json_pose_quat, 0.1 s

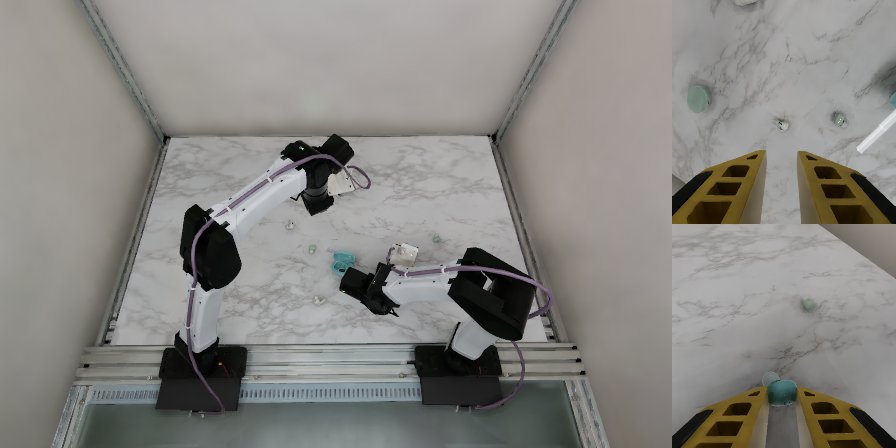R 231 -196 64, 72 -46 -53, -47 -88 13, 19. L 366 40 167, 32 4 -95, -86 -39 -31, 21. Camera -167 -6 951, 51 -1 -86, -1 -100 1
{"right": {"position": [0.231, -0.196, 0.064], "rotation": [0.172, 0.854, -0.181, 0.456], "gripper": 0.019}, "left": {"position": [0.366, 0.040, 0.167], "rotation": [0.107, -0.826, 0.540, -0.125], "gripper": 0.021}}

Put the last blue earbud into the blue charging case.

{"right": {"position": [0.230, -0.174, 0.081], "rotation": [0.178, 0.889, -0.109, 0.407], "gripper": 0.015}, "left": {"position": [0.391, 0.069, 0.170], "rotation": [0.110, -0.842, 0.518, -0.103], "gripper": 0.020}}
